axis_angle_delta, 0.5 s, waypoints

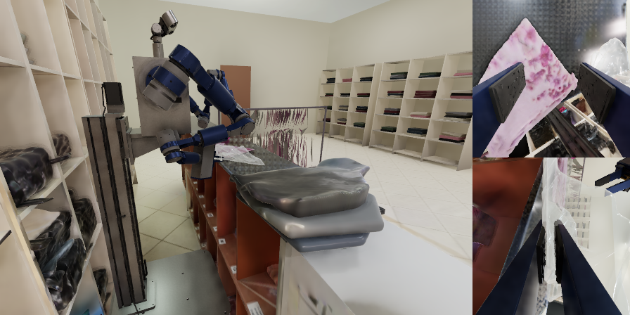R 208 -102 46, 69 68 -27, 19 19 96, 7. L 379 164 151, 10 -45 -89, -25 -87 42, 56. Camera -55 -997 320, 34 90 -28, 94 -35 0

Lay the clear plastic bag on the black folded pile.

right position: 0.0 0.0 0.0; gripper: 0.0
left position: -4.1 10.2 -5.0; rotation: 0.33 0.61 0.72 26.9; gripper: 5.6
